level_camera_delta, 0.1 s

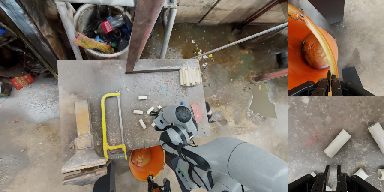R 285 854 1, 0 100 0, -100 0 4, 19. L 255 968 -448, 0 100 5, 11 5 -99, 5. Camera 876, 22 97 13, 97 -22 0

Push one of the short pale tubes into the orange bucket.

R498502500500499501499 L489496538509502502495
